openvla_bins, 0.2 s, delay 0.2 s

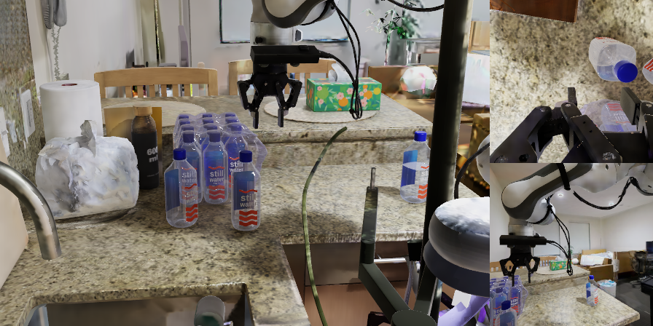R 51 -89 1227, -1 95 33, -98 6 -20, 51. Camera 547, 0 -95 -32

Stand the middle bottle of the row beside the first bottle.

120 129 125 128 129 128 148
